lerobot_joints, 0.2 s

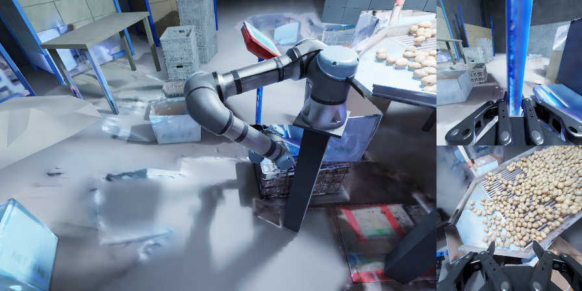R joints -71 -54 -112 -77 82 15, 379 -299 419, 47 1 -88, 4 -100 1, 88. L joints 43 -189 -128 -4 24 142, 200 589 -305, 88 39 -26, 41 -91 2, 31. Camera -751 167 503, 60 45 -66, 54 -84 -8
{"right_j1.pos": -70.9, "right_j2.pos": -54.4, "right_j3.pos": -112.3, "right_j4.pos": -76.8, "right_j5.pos": 81.9, "right_j6.pos": 14.8, "right_grip.pos": 100, "left_j1.pos": 43.1, "left_j2.pos": -188.7, "left_j3.pos": -128.1, "left_j4.pos": -4.0, "left_j5.pos": 24.4, "left_j6.pos": 142.2, "left_grip.pos": 35}

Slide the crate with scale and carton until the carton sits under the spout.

{"right_j1.pos": -70.9, "right_j2.pos": -54.4, "right_j3.pos": -112.3, "right_j4.pos": -76.8, "right_j5.pos": 81.9, "right_j6.pos": 14.8, "right_grip.pos": 100, "left_j1.pos": 42.8, "left_j2.pos": -189.0, "left_j3.pos": -128.4, "left_j4.pos": -5.5, "left_j5.pos": 25.1, "left_j6.pos": 143.5, "left_grip.pos": 0}
